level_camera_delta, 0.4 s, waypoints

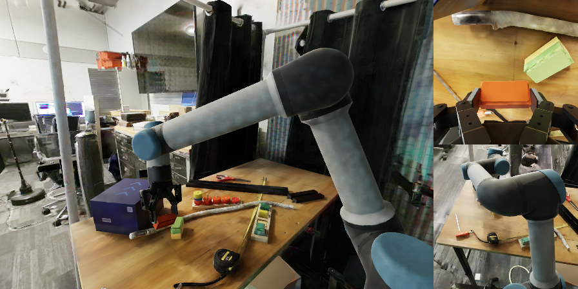R -169 363 542, 15 91 -39, 71 17 68, 60. Camera 461, 0 24 97, 100 1 0

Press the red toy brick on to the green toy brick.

R505493531524422511460
